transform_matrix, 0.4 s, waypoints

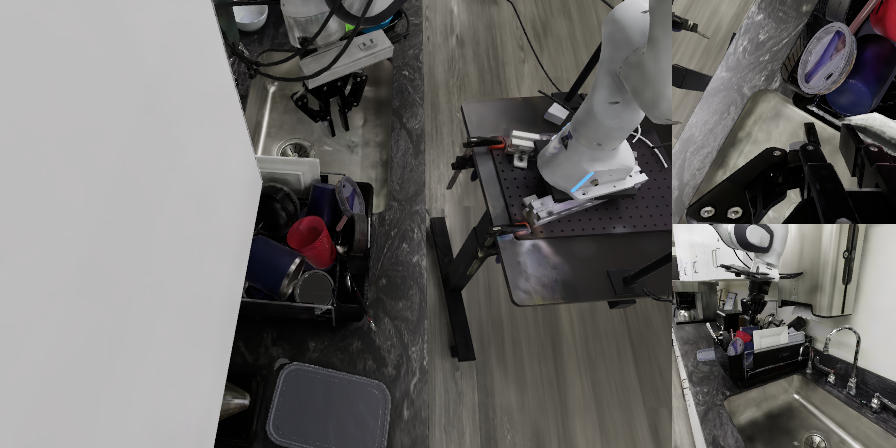R 559 49 294, -16 26 -95, 93 35 -6, 22. Camera 598 572 926, -3 -46 -89, -100 7 0
matrix: -0.320 0.933 -0.163 0.559 0.899 0.353 0.257 0.049 0.298 -0.064 -0.953 0.294; gripper: 0.022

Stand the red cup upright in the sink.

matrix: -0.538 0.815 -0.217 0.619 0.768 0.580 0.272 0.148 0.348 -0.020 -0.937 0.263; gripper: 0.023
